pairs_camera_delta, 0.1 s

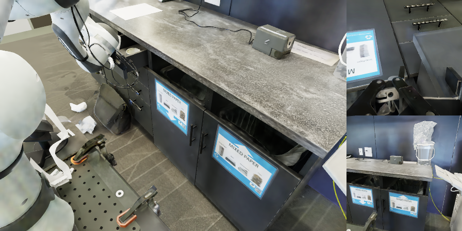R -264 -260 1116, 24 25 94, -62 -70 35, 62. Camera 480, 0 -74 -68

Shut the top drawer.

position x=+20 y=-22 z=+26 rotation rx=+5.2 ry=+2.4 rz=-5.6
